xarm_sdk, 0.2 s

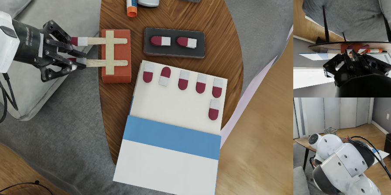R 532 -315 47, 12 -66 -74, 99 15 3, 24. Camera 299 -480 629, 27 0 -96, 10 -99 3
arm.set_servo_cartesian([531.9, -315.4, 47.3, 177.9, 42.0, 97.1])
arm.set_gripper_position(237)

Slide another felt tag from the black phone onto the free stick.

arm.set_servo_cartesian([531.4, -321.2, 47.1, 178.8, 41.8, 98.7])
arm.set_gripper_position(0)
